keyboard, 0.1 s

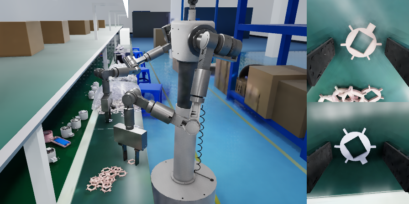R -311 648 1431, 0 100 0, 0 0 -100, 63. L -109 649 946, 0 100 0, 85 -1 -53, 63. Base. Camera 663, 0 34 94, 100 0 0

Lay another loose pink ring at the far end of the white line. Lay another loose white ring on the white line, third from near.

R> d1 f1 L> f1 x1
